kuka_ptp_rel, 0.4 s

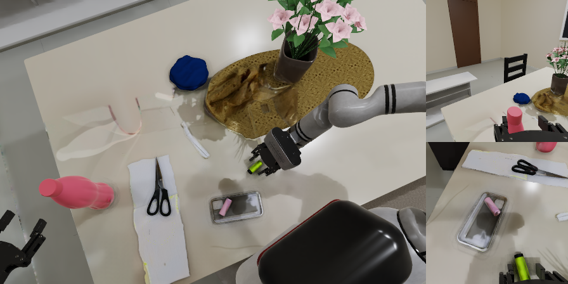R joints 25 74 -143 -99 -98 -43 128, 233 -130 32, 3 50 -87, 100 -6 0, 43. L joints -4 -73 52 66 67 95 -110, 371 353 336, 62 -69 -37, -75 -66 0, 58. Camera 192 62 873, 20 -14 -97, -57 -82 0

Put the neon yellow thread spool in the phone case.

R: PTP_REL {A1 0.29, A2 1.61, A3 -0.59, A4 1.38, A5 -0.94, A6 0.36, A7 0.18}
R: GRIP(44.2)
L: GRIP(58.2)
